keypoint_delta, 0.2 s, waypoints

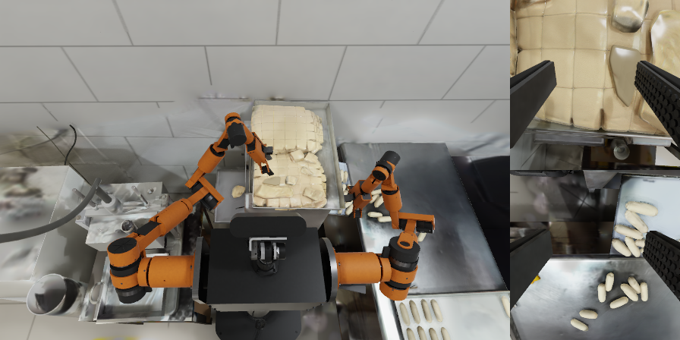R 416 1139 467, -2 100 4, -3 -4 100, 72. L 72 997 587, 42 91 1, 7 -2 -100, 65. Camera 1492, 1 87 50, 100 -1 0

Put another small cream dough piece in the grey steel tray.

R502500499500500501500500501 L553500474502492482523494491
